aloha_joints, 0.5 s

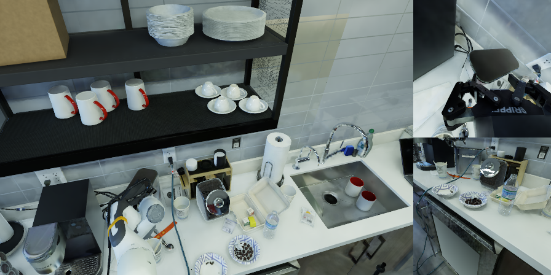R joints 33 30 -26 -94 69 169 89, 831 107 233, 77 19 -61, 50 -77 40, 88. Camera -65 18 1287, 75 -20 -63, -26 -97 0
[0.575, 0.531, -0.456, -1.640, 1.201, 2.954, 1.552, 1.00]

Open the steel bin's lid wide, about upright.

[0.602, 0.509, -0.489, -1.633, 1.147, 2.949, 1.560, 1.00]
